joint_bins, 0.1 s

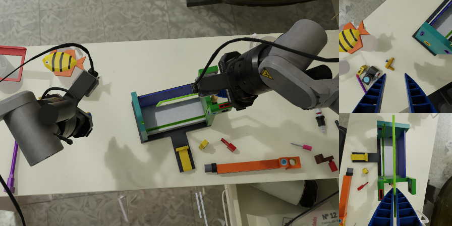R joints -79 -53 62 -86 88 -70 32, 461 -72 223, 11 37 -92, 94 26 22, 4. L joints -58 83 -62 -120 66 60 63, 411 253 184, 38 -10 -92, -51 -85 -12, 36. Camera 138 31 1125, 28 1 -96, 2 -100 0

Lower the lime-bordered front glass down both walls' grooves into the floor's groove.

121 141 131 143 125 119 130 0 128 129 128 128 129 128 128 90
